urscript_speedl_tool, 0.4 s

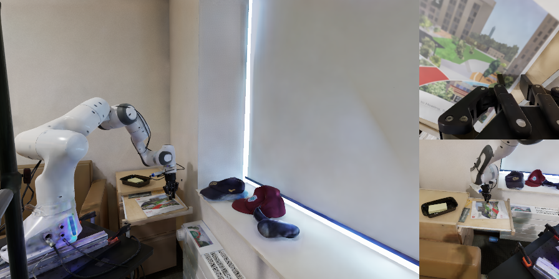R -242 558 1309, 9 99 -12, 49 6 87, 26. Camera 531, 0 13 99, 100 -1 0

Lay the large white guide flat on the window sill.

speedl(in_tool([0.006, 0.014, 0.005, 0.00, 0.00, 0.00]), a=5)
rq_move(177)
